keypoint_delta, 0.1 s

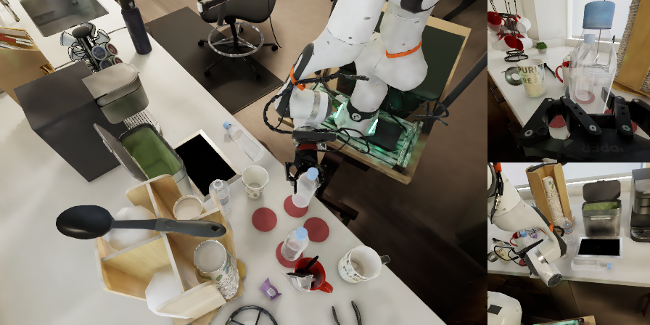R 197 785 368, -9 15 -98, -100 1 10, 60. Camera 923, 0 85 52, 100 0 0

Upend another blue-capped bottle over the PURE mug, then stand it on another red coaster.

R493521498461494503539494496
